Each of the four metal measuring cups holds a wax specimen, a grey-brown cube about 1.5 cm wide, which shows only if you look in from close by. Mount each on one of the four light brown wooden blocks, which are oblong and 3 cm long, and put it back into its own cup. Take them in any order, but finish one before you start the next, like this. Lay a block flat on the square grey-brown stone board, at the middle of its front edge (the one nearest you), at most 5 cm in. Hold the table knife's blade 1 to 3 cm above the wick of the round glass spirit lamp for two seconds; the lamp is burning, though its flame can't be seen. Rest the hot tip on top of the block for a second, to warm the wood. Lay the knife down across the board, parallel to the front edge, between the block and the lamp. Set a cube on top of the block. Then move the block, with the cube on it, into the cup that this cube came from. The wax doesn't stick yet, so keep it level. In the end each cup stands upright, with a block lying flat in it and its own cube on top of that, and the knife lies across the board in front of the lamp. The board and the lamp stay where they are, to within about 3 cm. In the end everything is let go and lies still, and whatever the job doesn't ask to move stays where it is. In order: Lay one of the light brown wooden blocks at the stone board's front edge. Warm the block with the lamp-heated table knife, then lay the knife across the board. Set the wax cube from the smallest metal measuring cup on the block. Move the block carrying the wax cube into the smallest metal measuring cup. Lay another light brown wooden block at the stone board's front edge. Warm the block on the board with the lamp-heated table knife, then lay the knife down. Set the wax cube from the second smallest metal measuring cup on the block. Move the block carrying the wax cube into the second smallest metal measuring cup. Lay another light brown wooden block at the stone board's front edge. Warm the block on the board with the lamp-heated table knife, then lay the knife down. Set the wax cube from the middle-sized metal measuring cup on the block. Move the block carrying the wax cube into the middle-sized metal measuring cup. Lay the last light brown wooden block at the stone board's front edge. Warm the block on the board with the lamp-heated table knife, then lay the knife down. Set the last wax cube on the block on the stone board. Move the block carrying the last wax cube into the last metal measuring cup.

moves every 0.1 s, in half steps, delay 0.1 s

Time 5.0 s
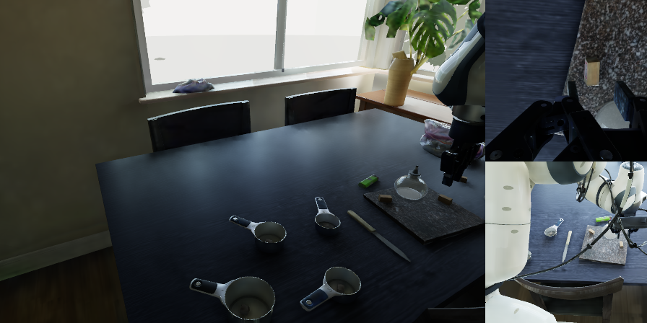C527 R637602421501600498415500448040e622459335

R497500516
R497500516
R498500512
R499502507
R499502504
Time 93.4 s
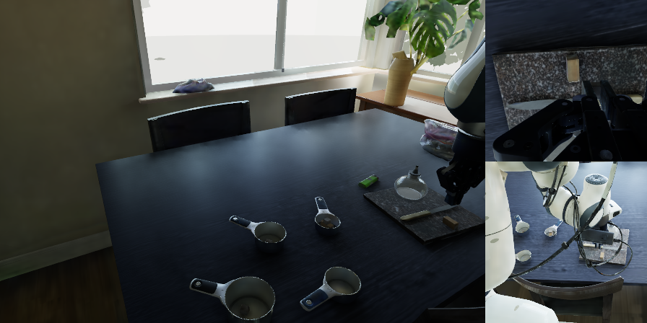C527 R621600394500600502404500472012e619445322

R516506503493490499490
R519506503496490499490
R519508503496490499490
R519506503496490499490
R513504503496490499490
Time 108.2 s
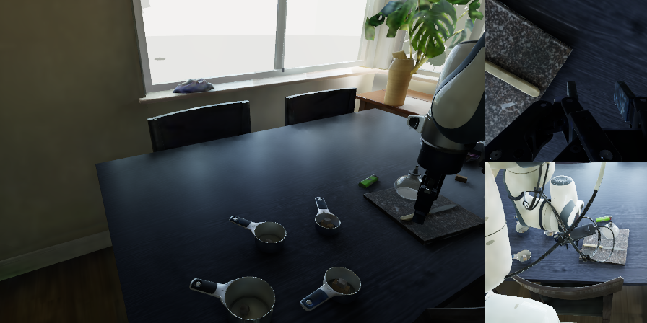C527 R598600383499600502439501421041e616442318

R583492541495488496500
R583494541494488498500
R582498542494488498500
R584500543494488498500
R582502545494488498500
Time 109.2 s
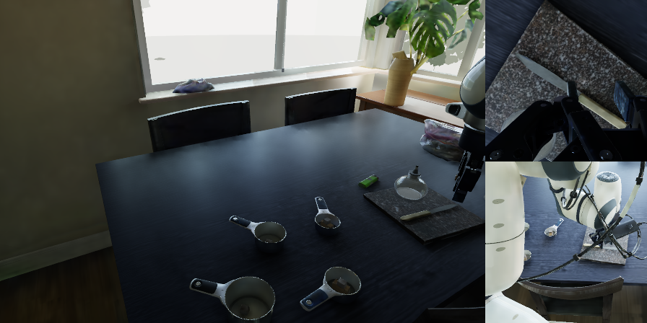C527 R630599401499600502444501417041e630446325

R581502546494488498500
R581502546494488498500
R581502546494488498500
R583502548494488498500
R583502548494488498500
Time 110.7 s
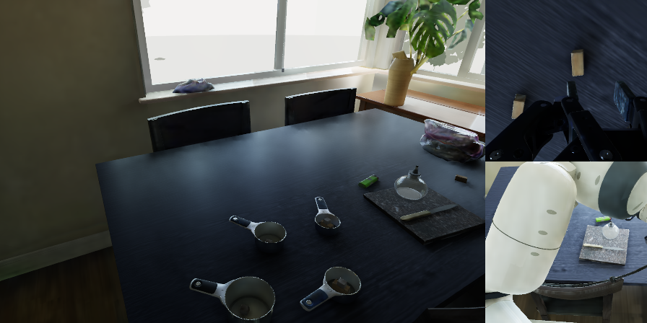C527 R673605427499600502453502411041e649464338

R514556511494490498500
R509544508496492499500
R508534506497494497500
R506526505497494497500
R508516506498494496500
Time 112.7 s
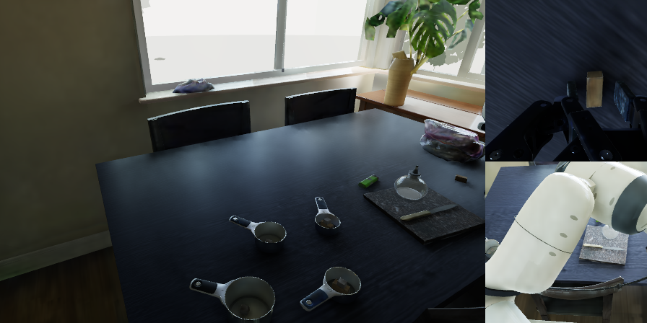C527 R675619428500600500457500410041e652476343

hold
hold
hold
hold
R500500500500500500460
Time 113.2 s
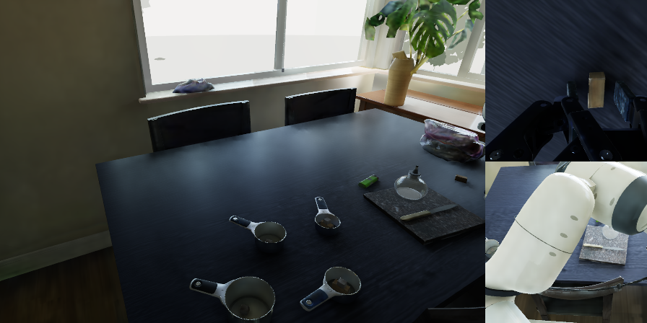C527 R675619428500600500457500409041e652476343

R500500500500500500460
R500500500500500500463
R500500500500500500472
R500500500500500500481
R500500500500500500486
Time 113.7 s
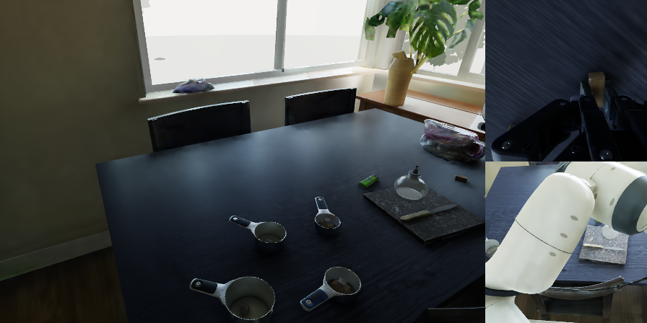C527 R675619428500600500458500409015e652476343

R500480500499504502486
R500460500499506502486
R491436492499514502490
R480412483497524500490
R454416462496532502490
R430426440493534502490
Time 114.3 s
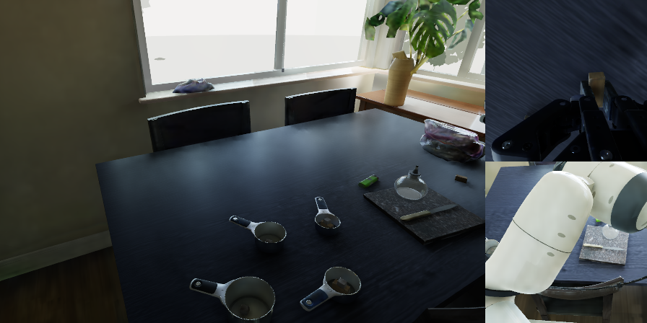C527 R675612431501600503452503413015e651472341

R413450423493536502490
R408466413493538502490
R413476414494538501490
R417480415497540500490
R420480418498540499490
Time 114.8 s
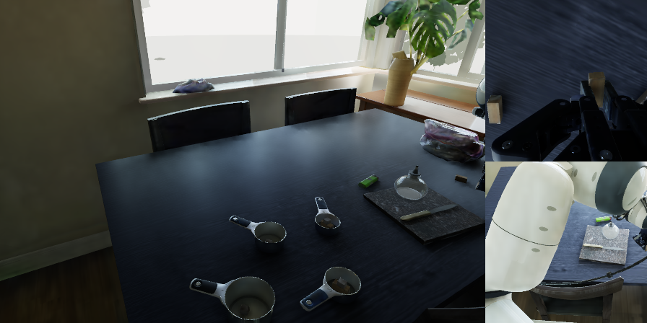C527 R661608423499600500438500422015e644463338

R421478419500540497490
R423476420500540497490
R423476420498540499490
R425476422498540499490
R426476423498540499490
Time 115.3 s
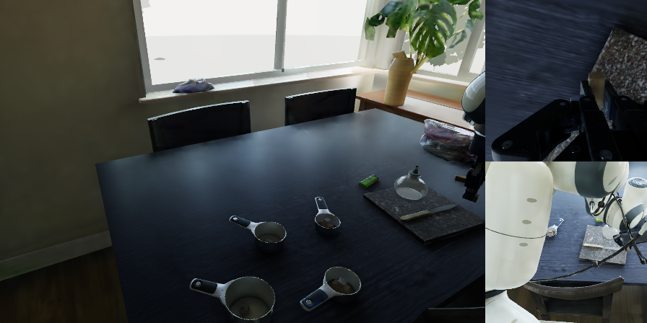C527 R645609412499600500423499436015e635458335

R428476424501540498490
R428476424501540498490
R452476439501530498490
R459488446498528499490
R470496452498528499490
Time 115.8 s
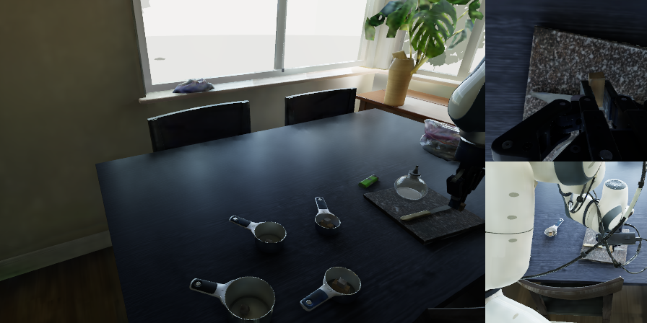C527 R630608403500600500413499450015e627454332

R472504456498528499490
R481502463501524498490
R489506473501520498490
R497512479501518498490
R501516483500516497490
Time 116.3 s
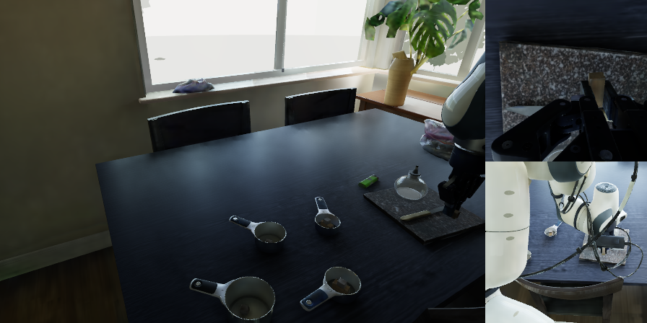C527 R625610398499600500409499460015e624453331

R500518484500514497490
R499520486500514497490
R499514489501512498490
R500508490501512498490
R501502493500510500490
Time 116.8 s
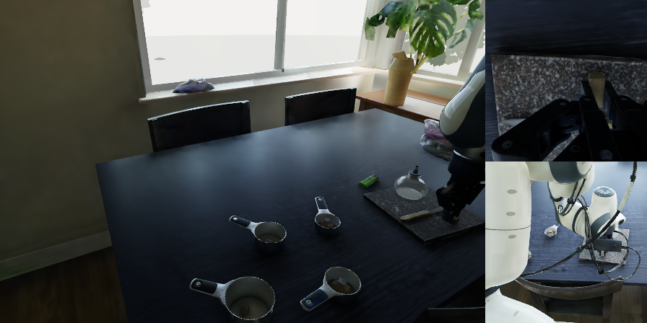C527 R625614397500600500407500462014e623455332

R501498493500510500490
R499496494500510500490
R499500494500508500490
R499504494500506500490
R499508494
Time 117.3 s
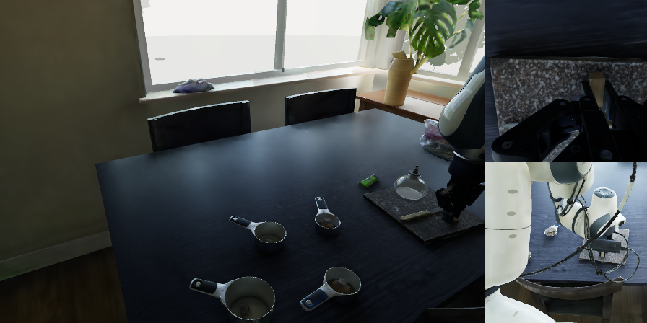C527 R625614396499600500406499465014e623455332

R502510494
R501508496500504497518
R500506497500502497518
R500502497501502498518
R503500500501502498510
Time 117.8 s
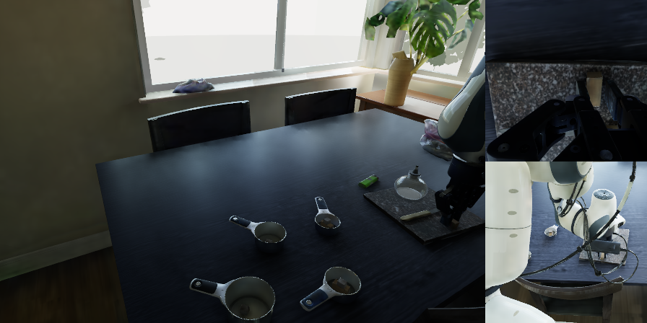C527 R624615396500600500406500465032e622456333

R506500499
R504500498
R503500497
hold
hold
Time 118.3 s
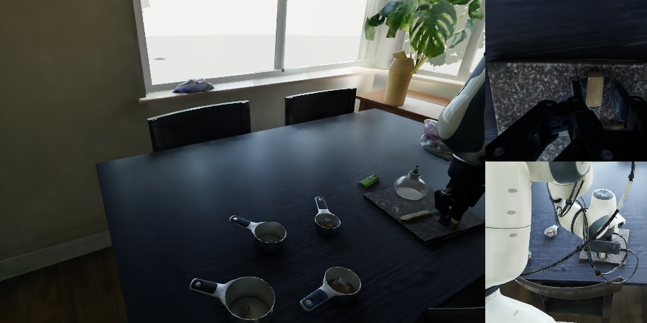C527 R625615396500600500406500466033e622456333

hold
R502482494
R502466491
R499458492499512502500
R495452493499526502500
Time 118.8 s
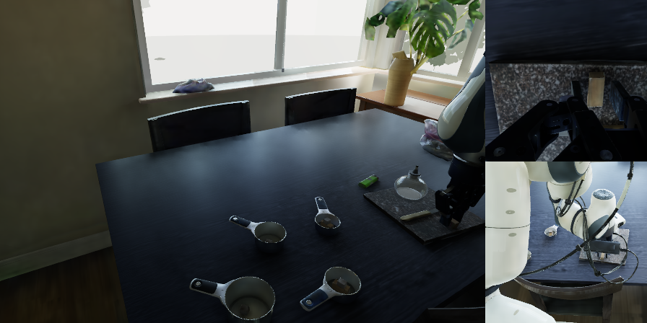C527 R626614396501600501405501467033e621455332

R490454497497538503500
R486458498496546502500
R483464499495550503500
R480470499495550503500
R479474501495552503500
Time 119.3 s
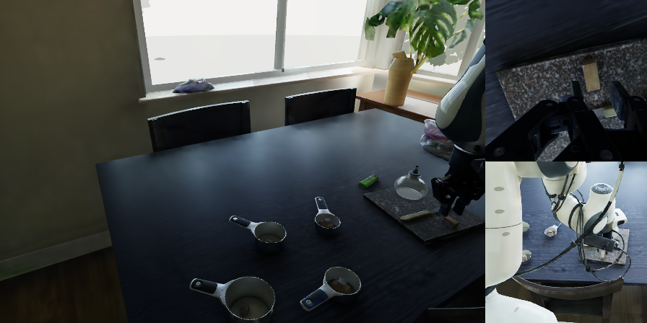C527 R624609398501600502400501495033e618453329

R477478502495552503500
R476482504495552503500
R475484505493552505500
R475488508493552505500
R477490509493552505500
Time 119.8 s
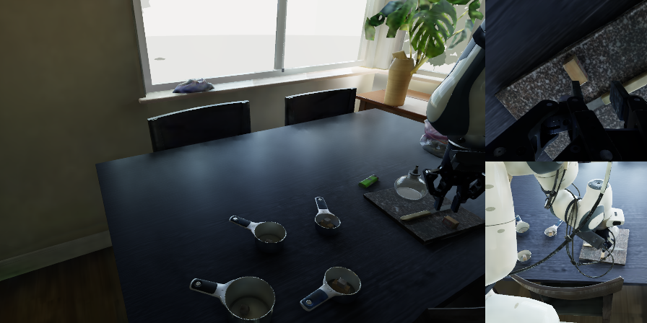C527 R621607399502600502403501526033e613452327

R477494509495552503500
R477498509495552503500
R477502509495552503500
R477504509493552502500
R478504511493552502500
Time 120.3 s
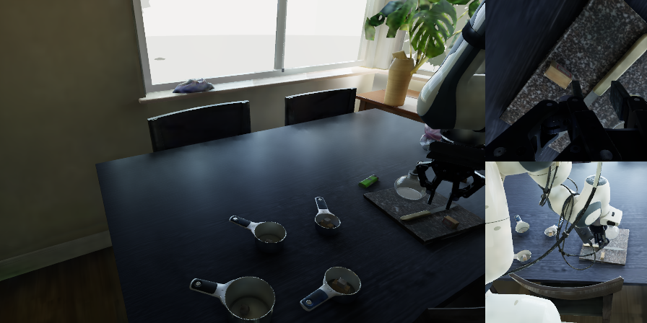C527 R618606401501600503418499557033e609453326

R477504512493552502500
R477506512495554503500
R477510512493554505500
R478514511493552505500
R480516509492552504500
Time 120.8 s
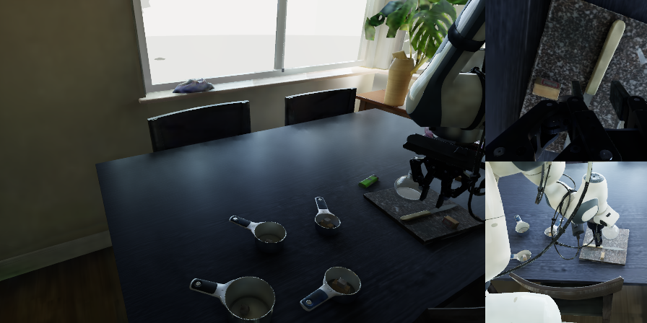C527 R614606403501600503445498583033e604455325

R481522507493546502500
R481530507493540502500
R486536504493526502500
R490538502493516502500
R494536501493508502500
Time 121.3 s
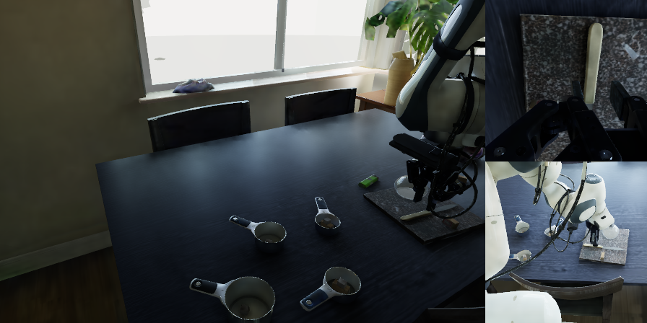C527 R612610404502600502465498594033e601459327

R493532502495504503500
R490528502495500503500
R489522501496500505500
R489516501495500506500
R489512501495500506500
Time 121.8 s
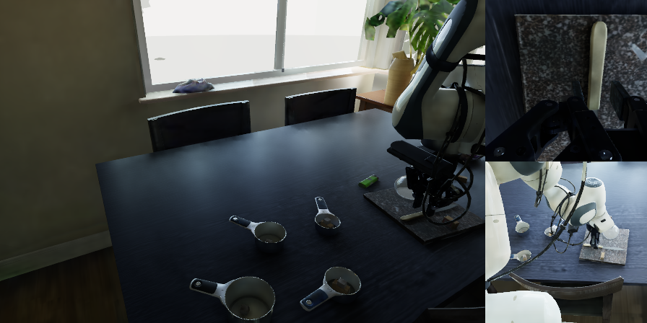C527 R613614404502600502467499594033e599462328

R487508503496500505500
R489508501496498505500
R489512501495500506500
R490516500495500506500
R496516499496500505500
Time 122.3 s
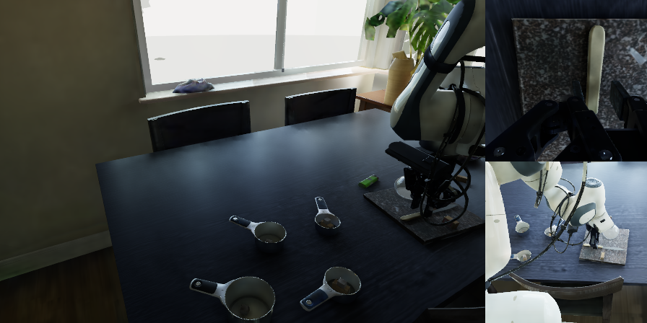C527 R612615405502600501467499594033e599463329

R498514499
R496510499
R496506499
R496504499
R497502500
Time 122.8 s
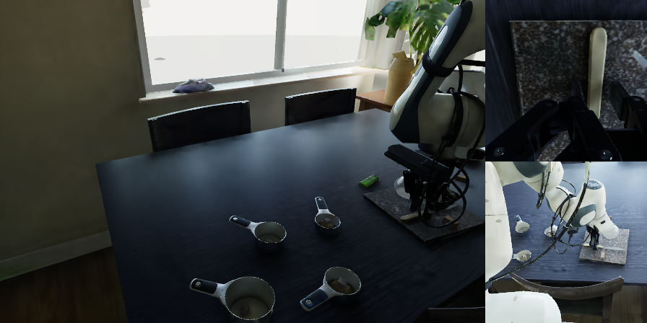C527 R611616405501600501467500595033e600464330

hold
hold
hold
hold
R498500499499498502468
R498500499499498502468
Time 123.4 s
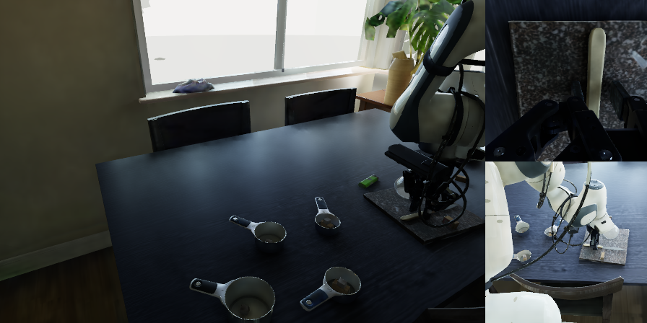C527 R611616405500600500467500594031e600464330

R498500499500500500471
R498500499500500500480
R498500499500500500487
R500500500500500500487
R501480496500500500487
R502460491
R502432491
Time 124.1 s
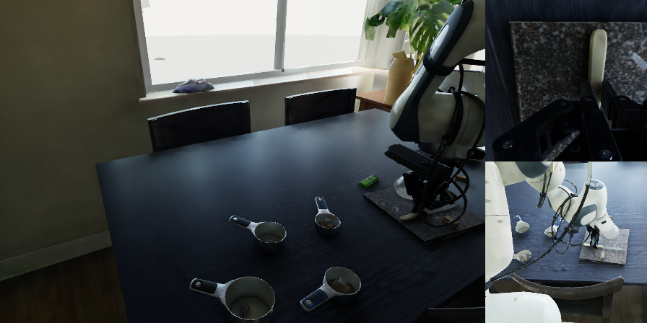C527 R611616405500600500467500594013e601462329

R502404488
R498386493
R491380495
R479388501
R469400506
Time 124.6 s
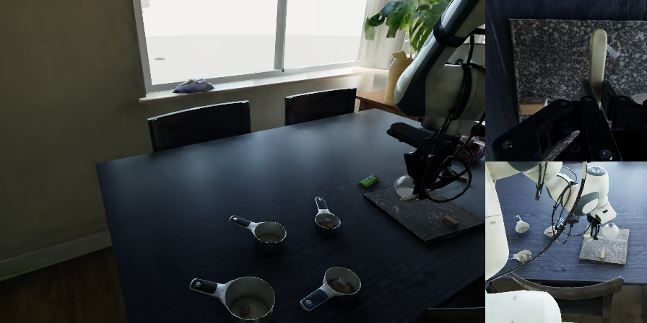C527 R609600409498600501465498594013e601456325

R456422515497502495490
R450442526498502493490
R462464523498502493490
R468480526499502492490
R475492526499504492490
